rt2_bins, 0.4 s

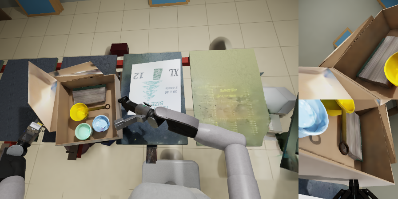R 475 259 130, 48 80 -36, 55 4 83, 0. L 443 611 159, 93 -28 -22, -36 -68 -64, 68. Camera 158 -4 933, 37 12 -92, 3 -99 -12

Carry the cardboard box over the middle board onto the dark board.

0 128 165 103 131 129 135 255 123 167 100 127 127 134 1
